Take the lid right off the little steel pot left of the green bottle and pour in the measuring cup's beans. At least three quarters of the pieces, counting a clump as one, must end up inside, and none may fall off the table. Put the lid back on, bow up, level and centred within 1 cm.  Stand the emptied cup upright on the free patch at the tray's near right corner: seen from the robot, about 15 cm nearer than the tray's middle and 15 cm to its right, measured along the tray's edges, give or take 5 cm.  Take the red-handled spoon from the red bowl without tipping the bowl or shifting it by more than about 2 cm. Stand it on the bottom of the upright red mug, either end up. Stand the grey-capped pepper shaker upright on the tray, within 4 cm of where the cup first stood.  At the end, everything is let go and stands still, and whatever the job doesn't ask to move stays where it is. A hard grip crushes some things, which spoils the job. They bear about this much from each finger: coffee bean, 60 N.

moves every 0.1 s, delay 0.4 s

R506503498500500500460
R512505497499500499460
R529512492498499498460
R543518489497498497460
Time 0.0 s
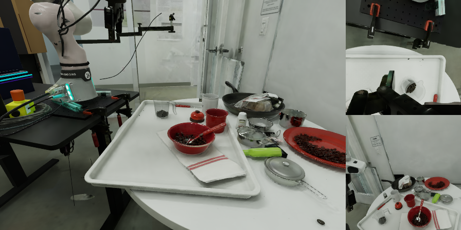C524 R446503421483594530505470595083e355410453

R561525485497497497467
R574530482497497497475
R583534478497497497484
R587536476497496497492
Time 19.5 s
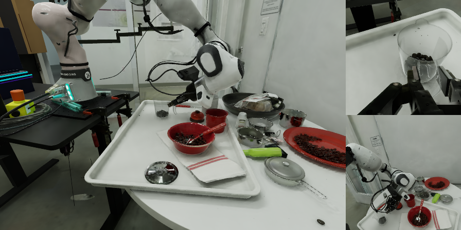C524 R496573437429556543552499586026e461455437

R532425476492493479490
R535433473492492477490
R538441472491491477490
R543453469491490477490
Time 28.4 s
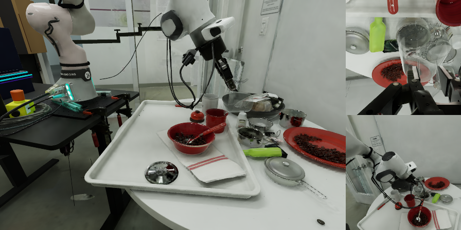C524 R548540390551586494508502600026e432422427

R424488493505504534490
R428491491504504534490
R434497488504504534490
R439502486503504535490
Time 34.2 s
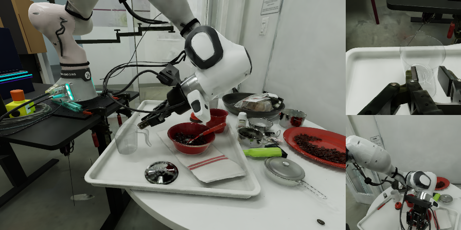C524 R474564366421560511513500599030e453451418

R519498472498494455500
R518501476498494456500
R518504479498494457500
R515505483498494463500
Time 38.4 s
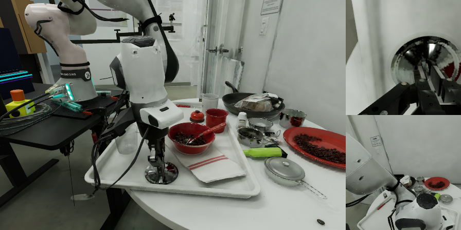C524 R490589343512599499509500600007e434440401

R500469500
R501454500
R504439499501501501497
R506430499
R521433504501502503497
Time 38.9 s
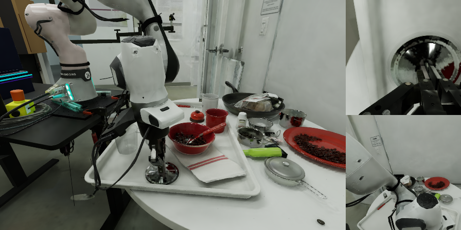C524 R491589342513599499510500600003e434439401

R537440510500502503497
R557457519500502503497
R570471524500502504497
R577484526500502504497
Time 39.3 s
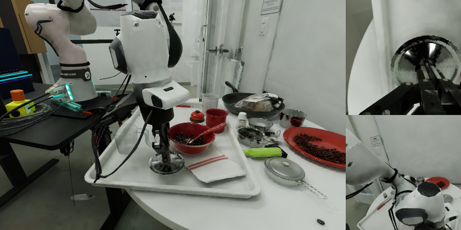C524 R495575340515599499512500599003e431434405

R580493523499502504497
R581501520499502504497
R582505517499502505497
R581506517498503505498
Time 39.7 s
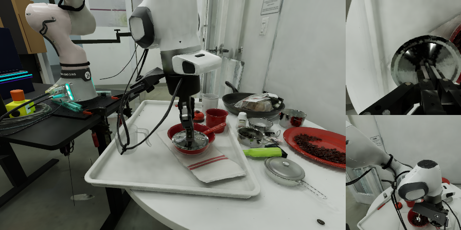C524 R513561346515599499515498599003e434431411

R580505516498503504497
R570504516497502504497
R560503515497501504497
R542501510496501504498
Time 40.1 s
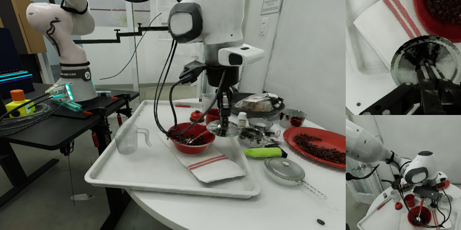C524 R538559355515599501517497598003e444439415

R527500507496501504497
R513499501496500504497
R504498497497500504497
R499498494497500504497
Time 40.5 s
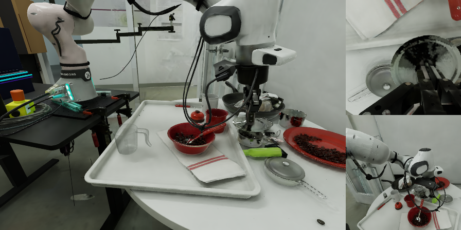C524 R559560363515599501520496598003e453451417

R497498494497499504497
R496498495497499504497
R496499496497499504497
R497499497497499503497
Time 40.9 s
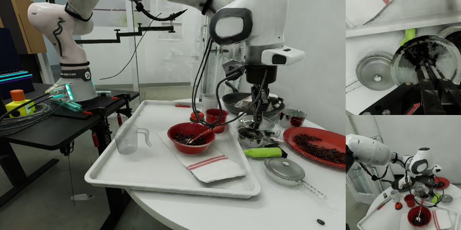C524 R565560366515599500521496598003e456457418

R498499498
hold
hold
hold
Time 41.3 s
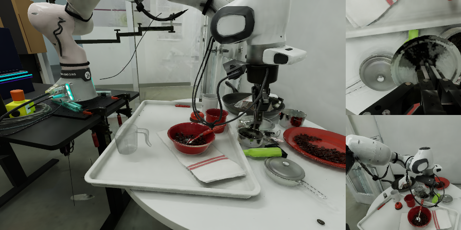C524 R564560365513599499521498598003e456458418

hold
hold
hold
hold
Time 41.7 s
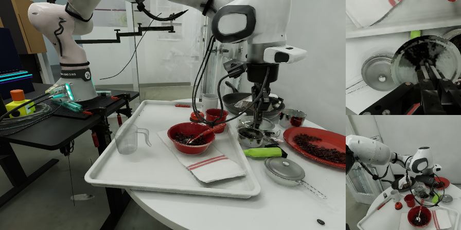C524 R564560364511599497520500598003e457458419

R502504507
R505508512
R511519528
R517528541
R521534549
R524536550
R520533539
R517527526
R512523512500501497498
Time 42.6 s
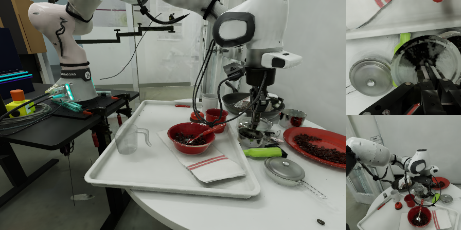C524 R566565372510600498520500598003e458460421

R510520503500501497498
R508517499500501497498
R507516498500501497498
R507511498500501497498
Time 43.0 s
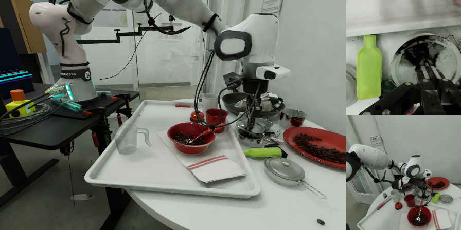C524 R570575385509600498520500598003e462465426

R507506498500500497498
R507502498500500497498
R507500498500500497498
R506500499
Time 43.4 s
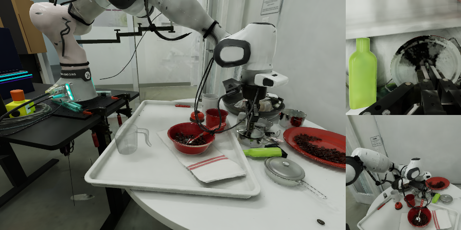C524 R571580386509600498520500598003e463469426

R505501499
R504501499
R502501500
hold
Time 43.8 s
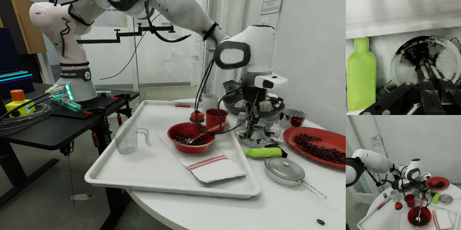C524 R571581386509600497520501598003e463470426

hold
hold
hold
hold
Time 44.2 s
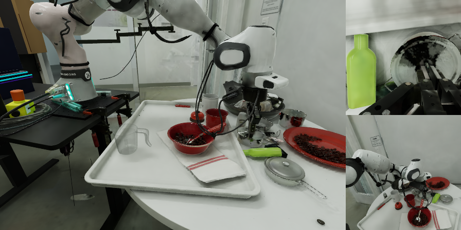C524 R572581385511599497521500598003e463470426

hold
R499499500500500500528
R499498500500500500528
R499497500500500500527
R499496500500500500523
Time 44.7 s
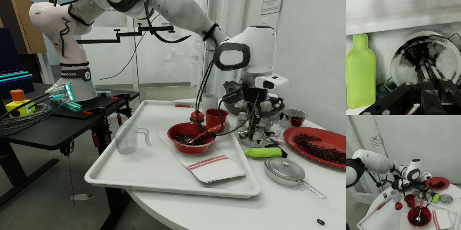C524 R573581385512599498521500598003e463470426

R498489500500500501515
R498482500500500501507
R489471497501497504515
R478462495501495508515
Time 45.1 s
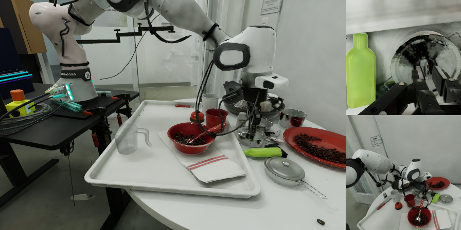C524 R573581385512599498521500598019e463470426

R458457491502491515515
R443455487502488520510
R433456485502486523500
R429457485502485524500
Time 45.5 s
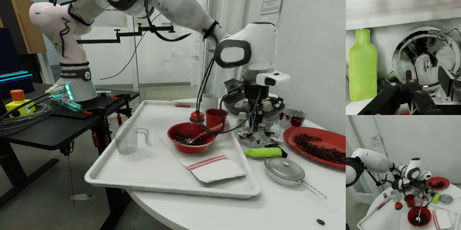C524 R573578385512599497520500598033e462468426

R435463489503487521500
R443468492503488519500
R455476496502491514500
R465482498501493511500
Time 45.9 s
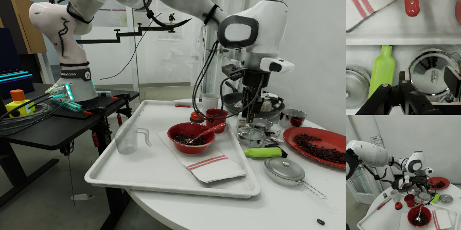C524 R561566380495600498508502600046e460461424

R476488501501496507500
R482491503501498505500
R486493504501499504500
R487493504501499503500
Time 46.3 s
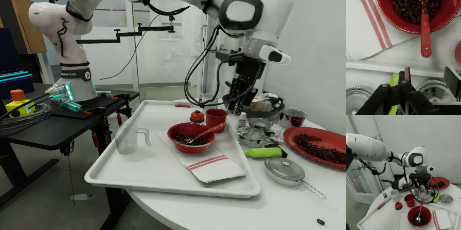C524 R548558376479598499497501600046e458456423

R488493503501499503500
R489493503501500503500
R491493503
R494495503
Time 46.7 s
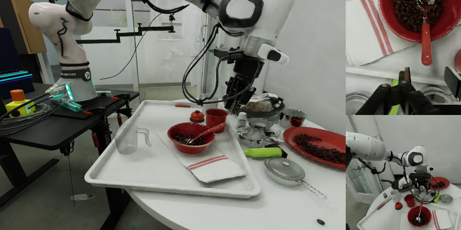C524 R545557375476597498495500600046e457455423

R497497503
R499500503
R500501502
R501502501
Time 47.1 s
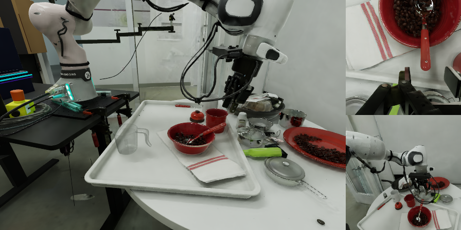C524 R543556376474597499495499600046e457454423

R502501500
R502501500
R503501500
R503501500
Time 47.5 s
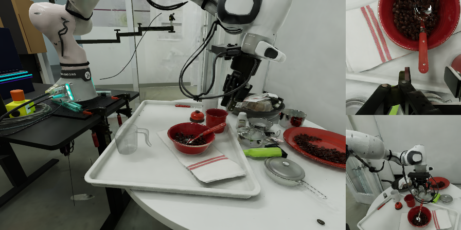C524 R542555376473596499494500600046e457453424

R503501500
R502501500
R502501499
R502501499
R502501499
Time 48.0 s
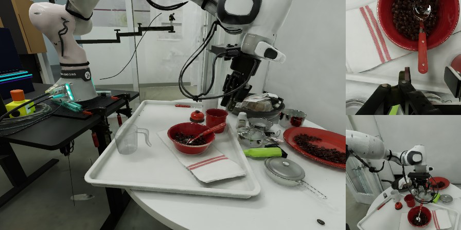C524 R542555376473596499495499600046e457453424

R502501499
R502501499
R502501499
R502501499
R502506500
R502512500499501499500
R501525502499503500500
R499536503500504500500
R497540503499505500500
R496539503499505500500
R495533502499504500500
R494528502499504500500
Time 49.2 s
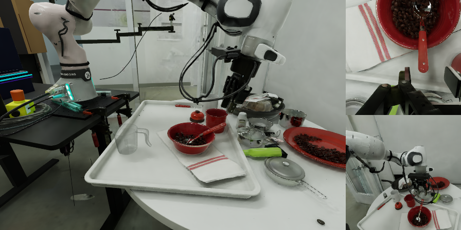C524 R542558377474597500495499600046e457454424

R494523501499503500500
R494520501
R495513501
R496508501
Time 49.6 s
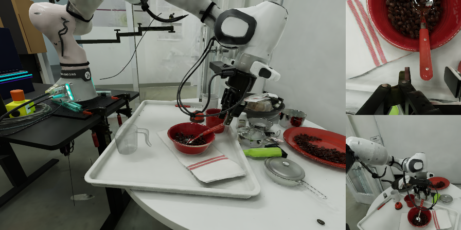C524 R541569377474596500497499600046e459458423

R497504501
R497503501
R497503501499503500460
R497503501500502500460
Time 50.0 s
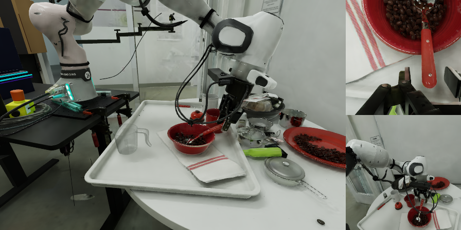C524 R540573377474596500498499600046e459460423

R498501501500501500460
R499500501500501500466
R499499501500500500474
R499498501500500500482
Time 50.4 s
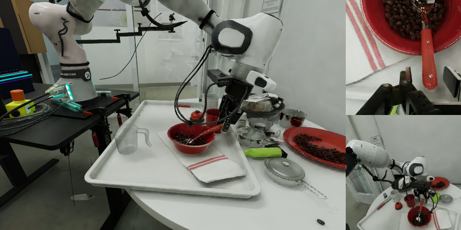C524 R540574377474597500499500600039e459460423

R501492501500500500482
R503486501500500500482
R507474502500500499490
R509462503500500498490
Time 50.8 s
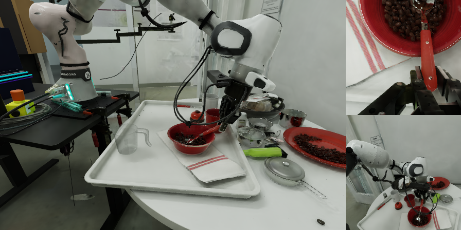C524 R540575377474596500500500600019e459460423

R510451508500501493490
R509444514500501488490
R507438521500502482490
R503434527500503477490
R499432532500503474490
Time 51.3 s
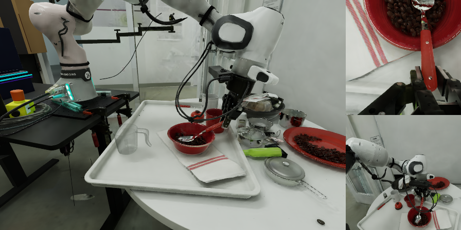C524 R542569377477597499500501600019e458457424

R495431535500503473490
R495435540499503472490
R496440543499503471490
R498452547499502471490
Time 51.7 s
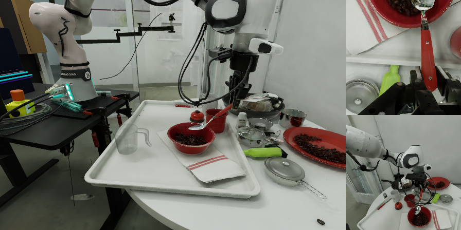C524 R550553379497600498503502600019e451442427

R500463550498502471490
R501478547498500475490
R502489542497500479490
R502495531498499486490
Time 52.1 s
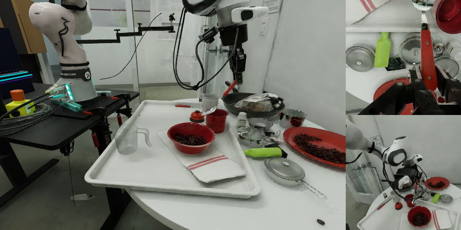C524 R554534388527596496510501600019e438425432

R502498520498498490490
R502496509498497495490
R502494503498497497490
R503494500498497499490
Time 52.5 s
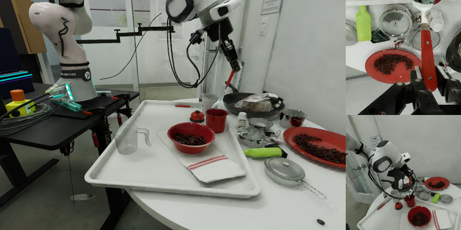C524 R556528402552585494514499599019e430418437

R503493501499497499490
R503494502499497499490
R503494502499497499490
R503494502499497499490
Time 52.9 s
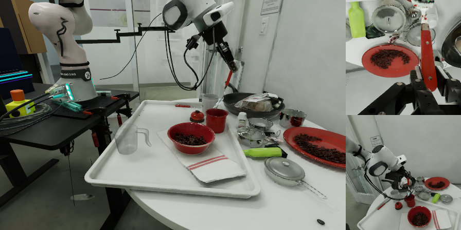C524 R555529406556582492515499599019e430417437

R502496501
R502498501
hold
hold
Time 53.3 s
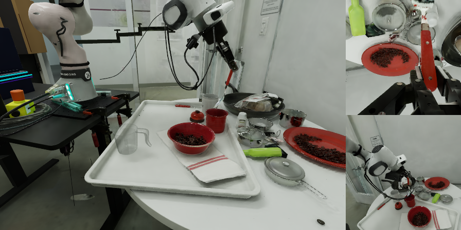C524 R556528406557582493513500599019e430417437

hold
R501508499501500501490
R502514499
R503530498501500504490
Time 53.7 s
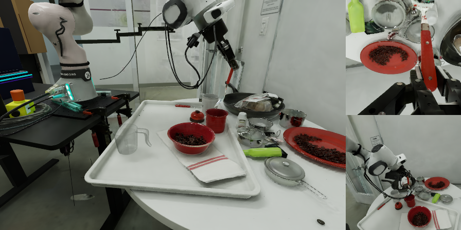C524 R556527406558581493512500599019e429417437

R505544498501500505490
R508554498501500508490
R512557496501500509490
R515550496500500509490
R516542497500500508490
R516535498500501507490
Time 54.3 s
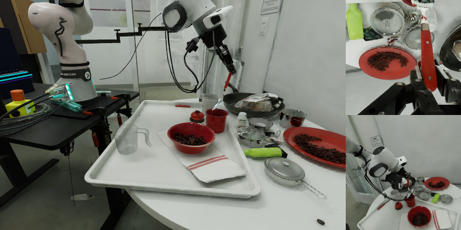C524 R555533406555583494512499599019e432419436

R514531498500501507490
R513527497500501506490
R511525497500501506490
R510519497499501505490
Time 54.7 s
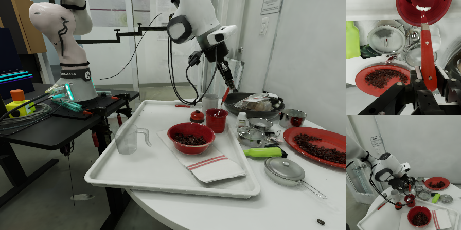C524 R556546406549587495511499599019e439425435

R508514497499501504490
R507509498499501503532
R506507498499501502532
R505506498499501502531
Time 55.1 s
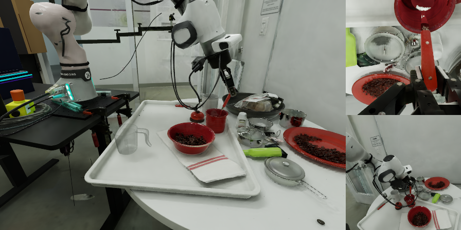C524 R557552406544589496511499599019e443429435

R504507498499501502523
R504507499499501502515
R503506499500501501507
R502504500
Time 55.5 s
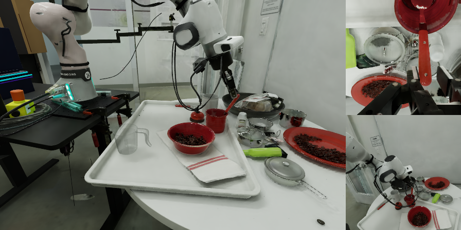C524 R558553406544590496511499599031e445430435

hold
hold
hold
R499498500
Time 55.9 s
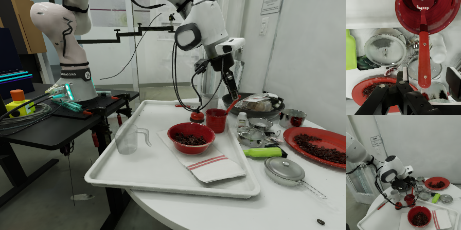C524 R559555405542591495512500599050e446431436

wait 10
R499499501
R499499501
R499499501
R499499501
hold
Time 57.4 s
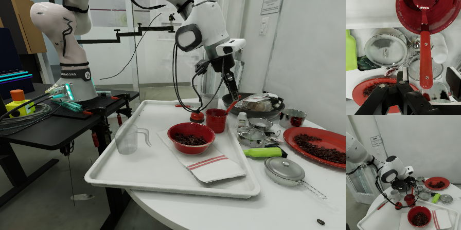C524 R560555405542591495513499599050e446431436

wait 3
R496494501
R494487501
R490473502
R486462502
R484460505499500501508
R482462508499500502508
R483479519499501504506
R486494530500502505500
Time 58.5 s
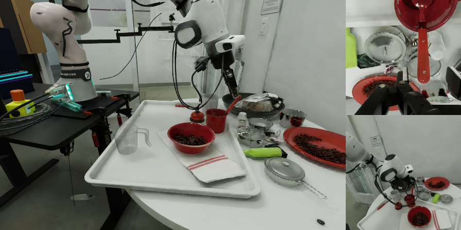C524 R559551406542590496512499599050e444429436

R487510548500503508500
R488520562501503510500
R488524573500504511500
R488525578500504512500
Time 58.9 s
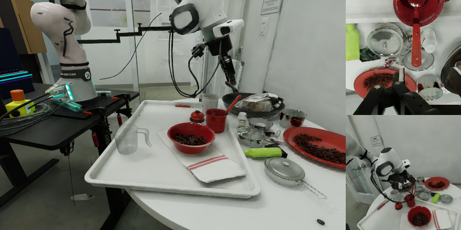C524 R555541408541591496511499599058e438423439

R489526579500504512500
R490527578500504512500
R493529576500504512500
R495530575500505512500
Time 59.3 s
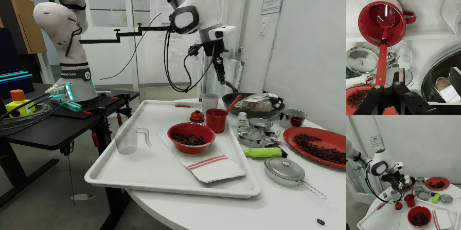C524 R550546428531595498513498599058e437421447

R500530573499505512500
R502530573499504512500
R505528564499504510500
R507526557499503508500
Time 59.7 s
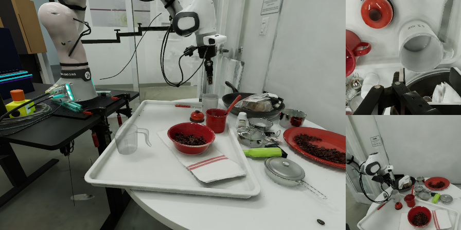C524 R544553454517599500515497599058e438423456

R510521541499503506500
R511517530499502504500
R513512517499502502500
R513509509
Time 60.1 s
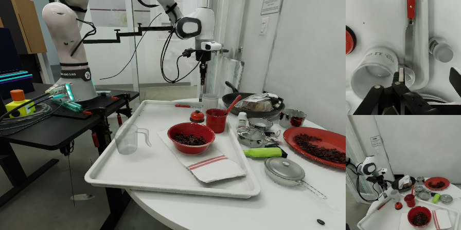C524 R539559476504600501518498598058e441427464

R512507505
R511507505
R511507504
R509507504
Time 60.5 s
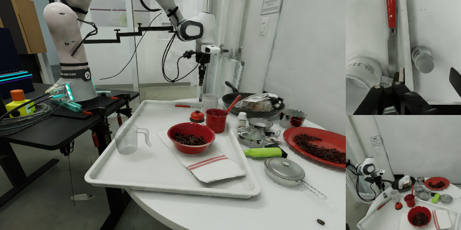C524 R539562484499600501519499598058e444430468

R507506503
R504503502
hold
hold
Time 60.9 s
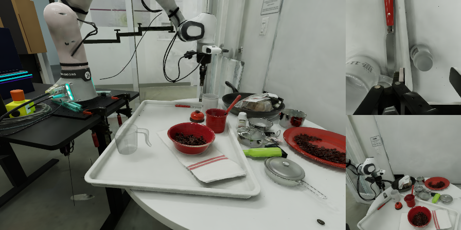C524 R541563485499600501520499598058e445431468

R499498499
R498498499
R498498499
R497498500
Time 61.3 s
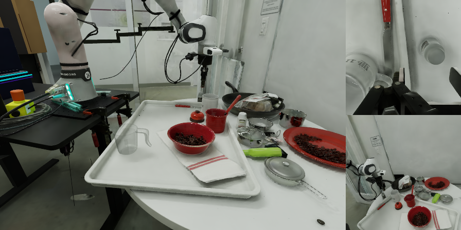C524 R542565485500600500520500598058e446433469

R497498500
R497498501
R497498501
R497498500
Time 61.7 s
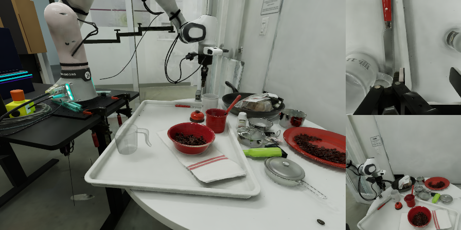C524 R543565485500600500520500598058e446433469

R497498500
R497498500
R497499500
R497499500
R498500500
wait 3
